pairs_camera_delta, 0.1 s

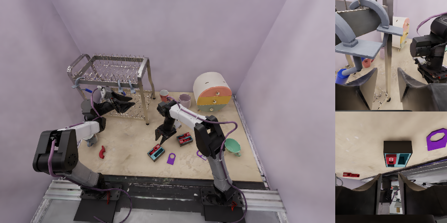R -46 174 780, -23 78 59, 70 55 -45, 33. L -204 -61 728, 87 -47 17, 48 66 -58, 40. Camera 801, -1 -63 -78

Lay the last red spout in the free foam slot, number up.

R: position x=+0 y=+0 z=+0 grip=-1 | L: position x=+0 y=-3 z=-7 rotation rx=+3.0 ry=-0.4 rz=-0.2 grip=-1
